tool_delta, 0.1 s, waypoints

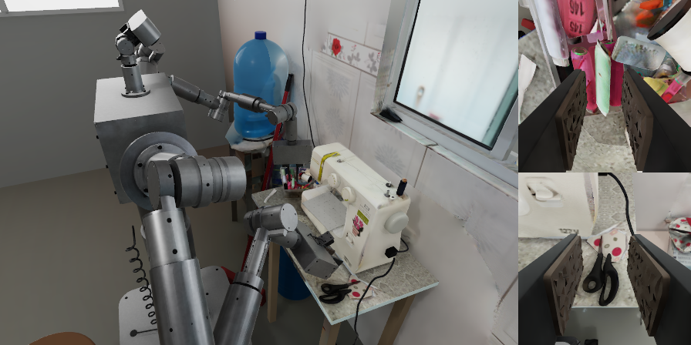R 192 644 547, 68 68 28, 38 0 -93, 28. L 140 740 1046, 9 100 -1, 99 -9 -10, 22. Camera 821, 0 56 83, 100 0 0

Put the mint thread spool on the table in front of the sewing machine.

R500500500500500500499 L499500504500500500501
